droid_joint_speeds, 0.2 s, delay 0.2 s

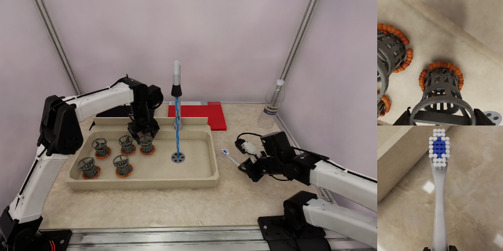R joints 24 43 18 -25 -8 -11, 201 -284 63, 53 39 -75, 60 -80 2, 13. L joints -41 136 128 -81 0 -72, 348 94 85, 1 -1 -100, 51 -86 1, 58. Camera -199 -35 638, 75 -7 -66, -7 -100 2

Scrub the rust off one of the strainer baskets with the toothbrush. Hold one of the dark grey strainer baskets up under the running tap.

[0.47, 0.09, 0.37, -0.21, 0.12, 0.50, 1.00, -0.08, -0.48, -0.70, 0.75, 0.12, -0.12, 0.81]
